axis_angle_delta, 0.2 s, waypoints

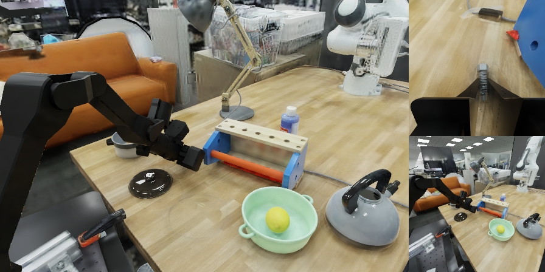R 531 187 22, 70 9 -71, 13 -99 0, 8. Camera 96 -318 471, 63 61 -49, 68 -74 -5

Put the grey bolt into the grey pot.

position: -0.7 -0.2 1.3; rotation: 0.54 -0.84 0.05 0.3; gripper: 0.3
